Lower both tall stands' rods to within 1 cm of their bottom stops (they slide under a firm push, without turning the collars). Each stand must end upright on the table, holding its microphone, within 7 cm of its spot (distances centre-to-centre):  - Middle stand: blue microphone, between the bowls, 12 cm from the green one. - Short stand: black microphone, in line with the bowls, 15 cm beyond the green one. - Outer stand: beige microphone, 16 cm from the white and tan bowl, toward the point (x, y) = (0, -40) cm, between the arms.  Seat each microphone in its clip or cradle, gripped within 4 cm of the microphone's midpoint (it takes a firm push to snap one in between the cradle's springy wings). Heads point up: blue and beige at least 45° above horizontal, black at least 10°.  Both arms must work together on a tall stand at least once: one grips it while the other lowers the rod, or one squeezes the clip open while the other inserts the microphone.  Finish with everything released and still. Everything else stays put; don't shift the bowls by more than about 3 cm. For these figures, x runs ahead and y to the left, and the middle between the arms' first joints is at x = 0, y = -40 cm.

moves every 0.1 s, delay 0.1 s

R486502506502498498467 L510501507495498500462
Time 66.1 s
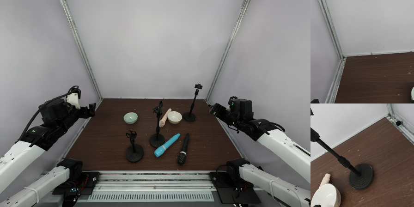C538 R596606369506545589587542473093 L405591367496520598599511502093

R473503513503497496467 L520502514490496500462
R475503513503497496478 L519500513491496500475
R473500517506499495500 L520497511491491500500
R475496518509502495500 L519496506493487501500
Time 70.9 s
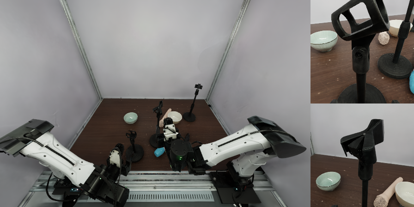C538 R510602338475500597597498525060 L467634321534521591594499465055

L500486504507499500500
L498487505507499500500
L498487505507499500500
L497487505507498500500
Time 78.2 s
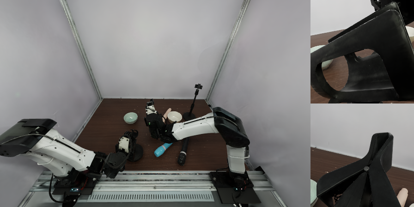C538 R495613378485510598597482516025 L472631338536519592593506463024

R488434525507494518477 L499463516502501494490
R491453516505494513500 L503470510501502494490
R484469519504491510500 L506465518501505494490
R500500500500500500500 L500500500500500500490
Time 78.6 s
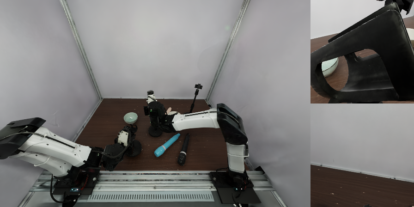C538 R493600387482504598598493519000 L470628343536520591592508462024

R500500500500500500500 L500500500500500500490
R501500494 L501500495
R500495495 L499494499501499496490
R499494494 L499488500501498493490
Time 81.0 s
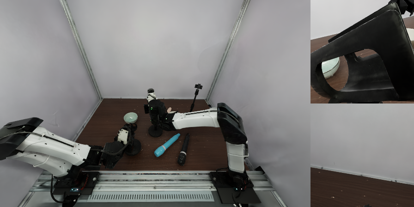C538 R494599389481503598598493519000 L470627344536521591592508462024

hold
hold
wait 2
R502501489500500500540 L503500501500506499490
R505501477500499500540 L505500501500511499490
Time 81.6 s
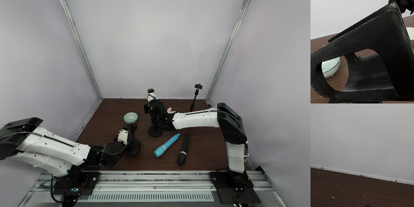C538 R494599389481503598598494519004 L470628344536521591592509462024

R509502463500499500540 L508499502499519498490
R511499454501499502519 L508500503499524498490
R509495463501500503516 L507502502500522499490
R513500467502501504507 L511502498500525499490
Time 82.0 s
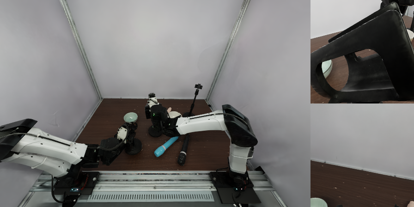C538 R496600378479504598597492521054 L470627345546522586587506452024

R516507468501501503500 L516501495500528499490
R516512473 L514500494500525498490
R514517473501500502500 L515496494501527497490
R515520475501500504500 L517496492501530496490
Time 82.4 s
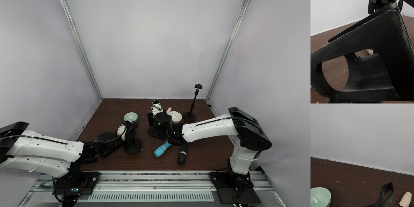C538 R500602368478503597597493522058 L472628347560525576578505437024

R514521481501500503500 L515496492501527495490
R512527485501500503500 L515494491502528495490
R509529490502500505500 L517491488503531493490
R507527493501500504500 L516489488503529493490
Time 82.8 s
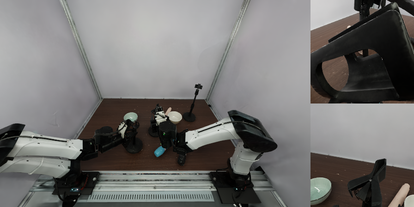C538 R504609362477503597597494523058 L474630348572528563565502424024

R503537497 L516489490503529493490
R499542499501499501500 L518488487504531493490
R498543500 L519486487504530492490
R498534500 L520481489504532491490
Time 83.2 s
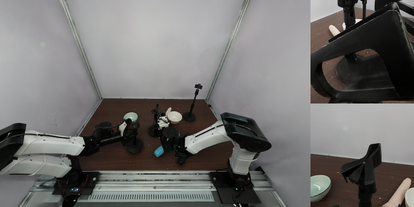C538 R506617362477501597597498523058 L475631349583529548551498414024

R498517500 L520481488504535491490
R498507500 L519484488504536491490
R498508500 L517487488505536491490
R498510500500499497500 L514492484506529491490
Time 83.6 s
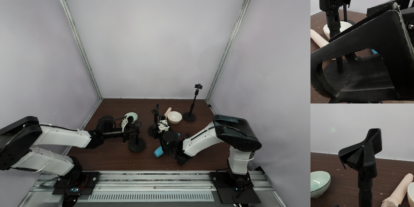C538 R506621362477499597597501523058 L478631351592528529532494405024

R498511500499499496500 L510497482506523492490
R498512500499499495500 L505500481506517493490
R498511500499499495500 L503502484505513494490
R498509500499499496500 L500504486504511495490
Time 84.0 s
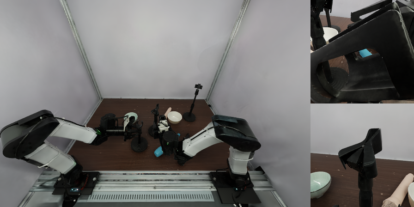C538 R506622362477499597597501523058 L481632350596523516518495402024

R499506500500499497500 L499507487503509496490
R499503500 L497510486502508497490
L496512486501508498490
L495512486501507498490
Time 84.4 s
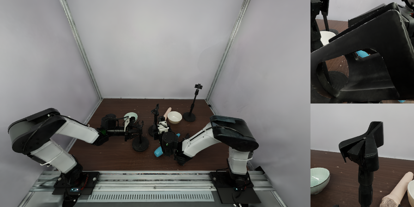C538 R506624361477500597597498523058 L482632350597520514515497401024

L495511485500507499490
L495511485499507500490
L494511486499507500490
L495511486498507500490
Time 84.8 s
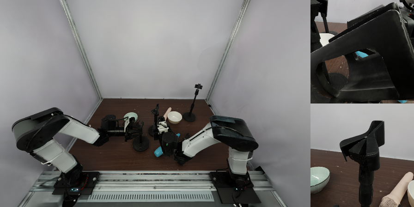C538 R506624361476500597597497524058 L482632350597519514515498401024

L495511486498507500490
L495510486498506501490
L497509487497505501490
L498509489496504502490
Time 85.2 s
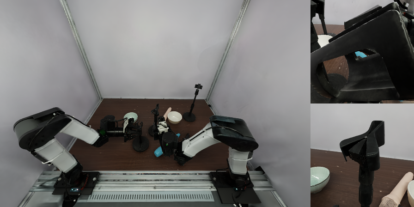C538 R506624361476500597597497524058 L481632349598517512512500401024

L499509492496503502490
L499508495496502502490
L499508497496501503490
L499508498496500503490
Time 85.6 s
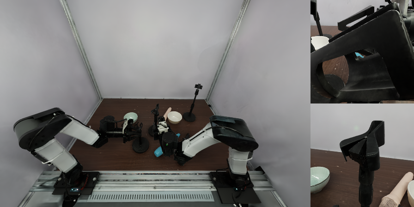C538 R506624361476500597597497524058 L481632347598516509509500400024

L499508499496499503490
L499508499496499503490
L499508499496499503490
L499508499496499503490
L499507500497499502490
L499506500497499502490
L499506500497499502490
L499506500497499502490
L499506500497499502490
L499506500498499502490
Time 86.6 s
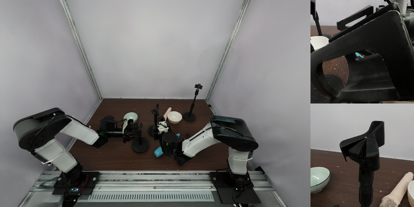C538 R506624361476500597597498524058 L481632347598516509509500400024

L499506500498499502490
L499506500
L499505501
L499505501
L499505501
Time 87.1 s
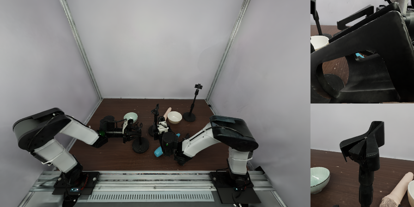C538 R506624361476500597597498524058 L481632347598517509509500400024

R495498513499499500500 L499505500
R490497526 L499505500
R487497537 L499505500
R487499544 L499505500
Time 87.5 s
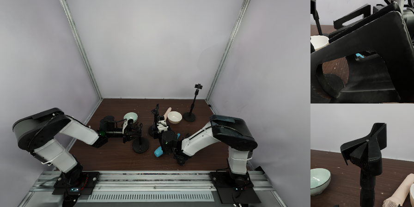C538 R505623365476500597597498524058 L481633347598517509509500400024

R490504539 L500505500
R493506533499499498500 L500505500
R494505521499499498460 L499505500
R494502511499499499460 L499505500
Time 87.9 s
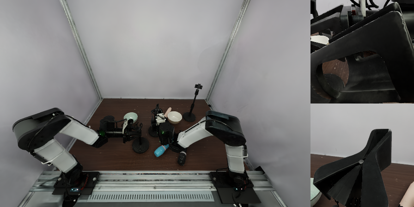C538 R504623377477500597597499523052 L481633347598517509509500400024

R495500504499499499460 L499505500
R497500503499500499475 L500505500
R497500503499500499475 L500505500
R498500503499500499475 L499505500
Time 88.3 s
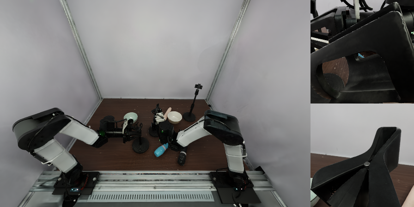C538 R503624378476500597597498524026 L481633347598517509509500400024

R497489500 L499505500
R497478497 L499505500
R496465497 L500505499
R496454497 L500505500
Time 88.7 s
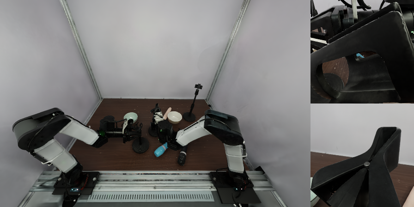C538 R501624379476502597597496524026 L481633347598517509509500400024

R489439511501498503490 L499505500
R481425524503496506490 L499505500
R483427522505496510490 L499505500
R484429528506496513490 L499505500
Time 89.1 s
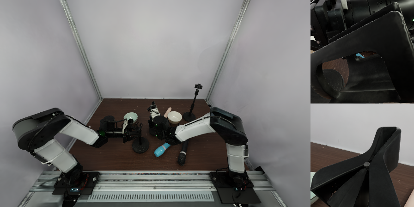C538 R496619382474510596596489527026 L481633347598517509509500400024

R485442529506496512490 L499505500
R480448533505495510490 L500505500
R482453527506496511490 L500505499
R484465529506495510490 L500505500
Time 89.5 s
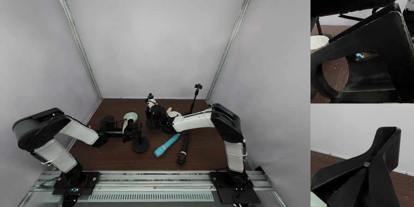C538 R491611391471510595595491530026 L481633347598517509509500400024

R487475530507495510490 L499505500
R485479536507494511490 L499505500
R489472530508496512490 L499505500
R489472526509496513490 L499505500
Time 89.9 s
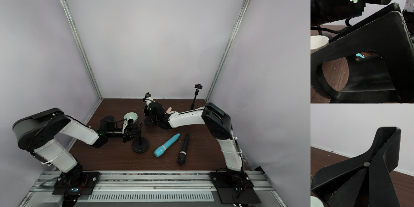C538 R488618401467514593593490535026 L481633347598517509509500400024

R487470522510496514490 L499505500
R485464517512496515490 L499505500
R483473513511497514490 L500505499
R486480509510499512490 L500505500
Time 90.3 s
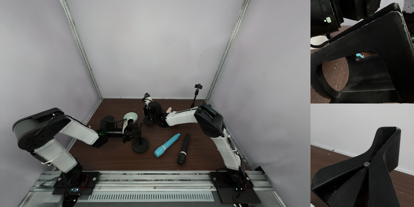C538 R485622408464513592592492538026 L481633347598517509509500400024

R487485507509499510490 L500505500
R489489504508499509490 L499505500
R492493502507499507490 L499505500
R494495501506500506490 L499505500
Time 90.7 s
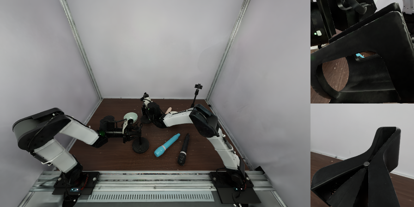C538 R481623410462507592592496538026 L481633347598517509509500400024

R494497500505500504490 L499505500
R495499500504500503490 L500505500
R497502499503500502490 L500505500
R498505499 L499505500
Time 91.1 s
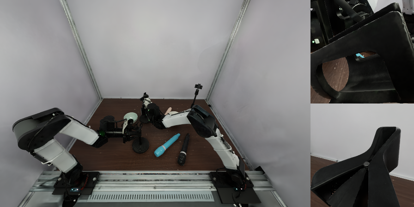C538 R480623411462504593593498538026 L481633347598517509509500400024

R498507499 L499505500
R498507498 L499505500
R499506498 L500505500
R499506498 L500505500
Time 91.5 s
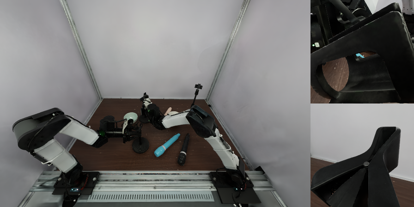C538 R480624411462502593593498538026 L481633347598517509509500400024

R499506498 L500505500
R499506498 L499505500
R499506498 L499505500
R500506499 L499505500
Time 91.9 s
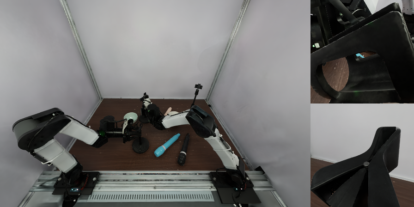C538 R480624411462501593593499538026 L481633347598517509509500400024

R500506499 L500505500
R501505499 L499505500
R501505499 L499505500
R501505500 L499505500
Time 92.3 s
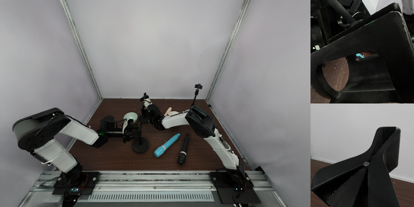C538 R480624411462500593593499538026 L481633347598517509509500400024

R501505500 L500505499
R501505499 L500505499
R501505499 L500505500
R501505500 L499505500
R501505500 L499505500
R501505500 L499505500
R501505500 L499505500
R501505500499500499533 L499505500498500501534
R501504500499500499533 L499505500498500501534
R501504500499500499531 L500504500498500501532
R500495500 L504483504507500495500
R499483501502500504500 L507471508513500491500
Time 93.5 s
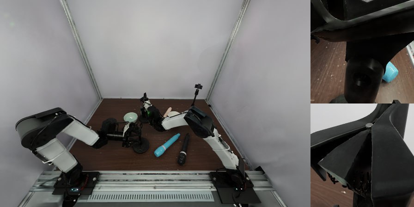C538 R481630411463505593593496538058 L479642344596528506510486401057

R499480501503500505500 L507470509513500490500
R499480501503500504500 L506470509513500490500
R504481488503500504500 L494468507513500491500
R508481476503500504500 L482469505511501492500
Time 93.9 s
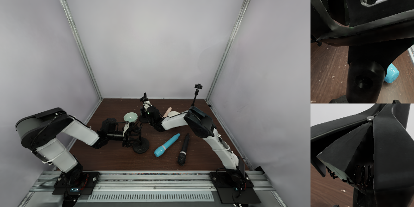C538 R481630411463505593593496538058 L479641345596526507510488401057

R517485465500500504500 L470471502512502492500
R520483457498500505500 L463481496510503495500
R516477466499500507500 L471495488507505498500
R521480471495503508500 L478497487510508498535
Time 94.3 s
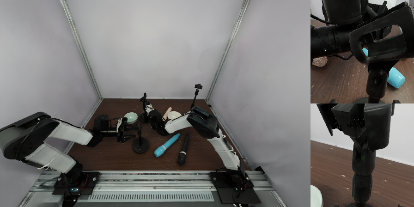C538 R486633401462510592592493538058 L471632348597519513514497401057

R526489476490505508500 L483494489514510498535
R530500477487506506500 L484495492516509497523
R532506474482507504500 L485489493520510496500
R534509472479509503500 L487485493523511496500
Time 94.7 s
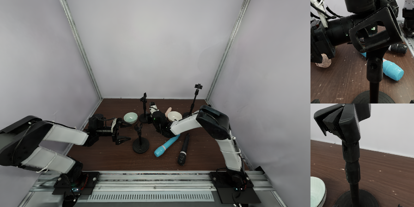C538 R494630394466517592594502534058 L465630348598516510509508401092

R527511476482507502500 L491487494520510496500
R530513473480508501500 L493483495523510496500
R532517470478509500500 L496480497524511495500
R529519474481508499500 L497481499522509496500
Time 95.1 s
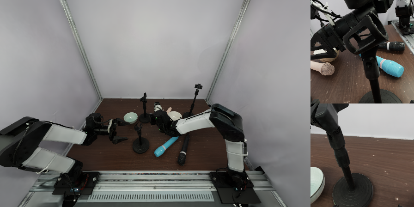C538 R500631388470530591595510528058 L463628347599512506503521402092

R531517470479509499500 L497478499523509495500
R534517468478510499500 L498478498525510495500
R530517471481509498500 L498481498522508496500
R532516467480509498500 L498479498524509495500
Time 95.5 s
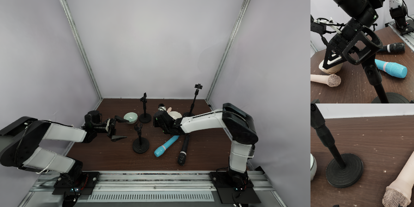C538 R508633381476545586597515519058 L462623348600509501498537407092

R534518463478510498500 L499478497525509495500
R529517468480508498500 L498481497522508496500
R531515465479509498500 L499479498524508495500
R532514462477509499500 L499479498526508495500
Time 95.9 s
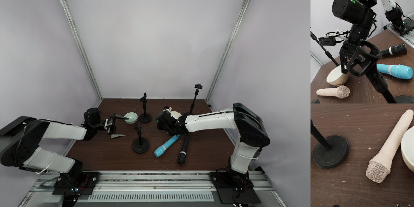C538 R515636373484559579598517508058 L462619347600506496494552415092

R527511467481508499500 L499482498522507496500
R528508464479509499500 L501481499523508496500
R530507461478510499500 L502480499523508496500
R525506467481508499500 L502484499519507496500
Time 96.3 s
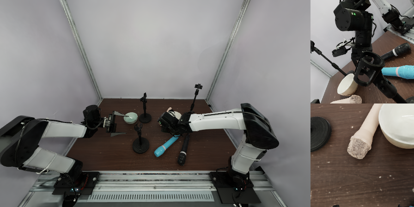C538 R523640365490573568599517496058 L462614347600504491491567426092

R526503464480509500500 L513489496514505497500
R527502461479510500500 L523495494509504498500
R522501466482509500500 L523497495507503498500
R525501463480509499500 L516498500506501499500
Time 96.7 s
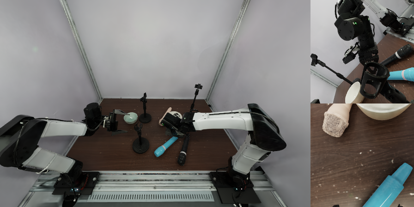C538 R530642357495583555598515485058 L466611345599503485488575434092

R527501460479510499500 L506498506505498499500
R523500465482509498500 L503498506505498499500
R526500462480510498500 L502499505503499499500
R528501459478511497500 L501500504503499499500
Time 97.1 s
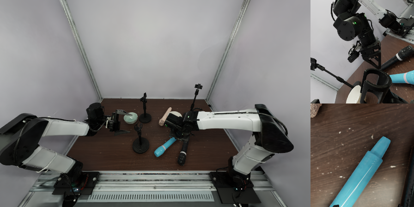C538 R536642348499591541596513475058 L468611345599503485488576436092

R524501464481509497500 L501500504
R525501464481509497500 L501499503503499499500
R525501466482509497500 L501499502
R525503467483509496500 L501498501
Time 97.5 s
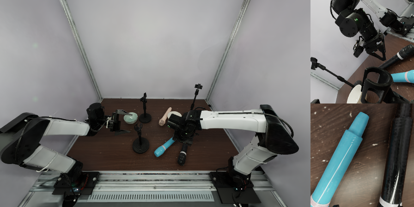C538 R540642340501596527594509466058 L468611346599503486489577437092

R524503471485508495500
R522509477488506495500
R520514482490504494500
R518516486492503495500
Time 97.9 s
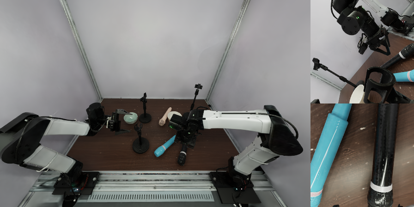C538 R542642335501598517592506461058 L468610346599502486490578438092

R515514490494503495500
R513513493495503496500
R512513494496503497500
R511515494496503497500
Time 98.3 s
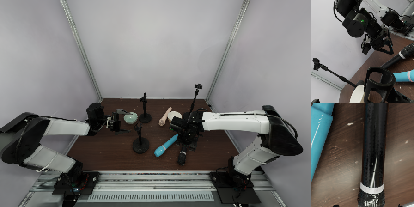C538 R545645333503599514592502460058 L468610346599502486490578438092

R510513494496503497500
R508509495497502497500
R508506496497502497500
R509506496497502497500
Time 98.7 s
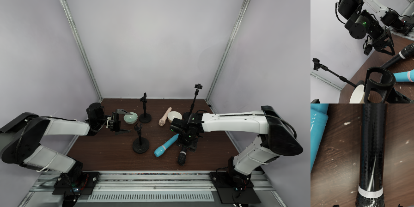C538 R545647333503599513591503459058 L468610346599502486490578438092

R510506495496502496500
R510506495496502496500
R509505495497502496500
R507505495497501497500
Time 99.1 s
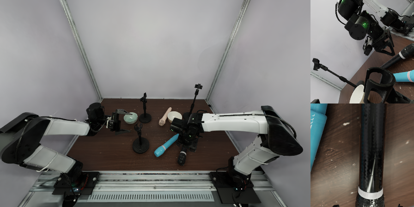C538 R545648333503599513591502459058 L469610346599502486490578438092

R506504496498501497500
R505502497
R503501498
R502500499
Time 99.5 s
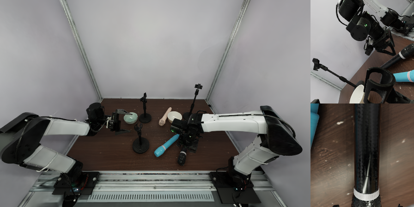C538 R546649332505599511591500458058 L469610346599502486490578438092

hold
hold
hold
hold
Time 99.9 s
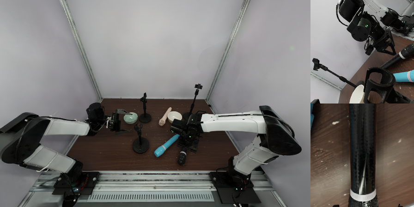C538 R547649332506599510590499457058 L469610346599502486490578438092

R499499501
R499499501
R498499501
R499499501
R499499501
R497508506502499502500
R495518511503498503500
R496527512503498503500
R498533512502498502500
R497532510502497502500
R496530510503497503500
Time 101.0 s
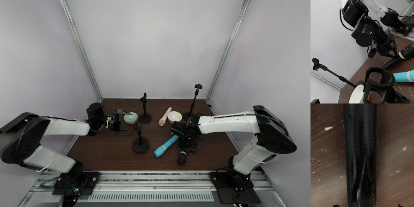C538 R548656333507599510590498457058 L469610346599502486490578438092

R497529507502498502500
R500528504501499501500
R499519504501499501460
R498511504501499502460
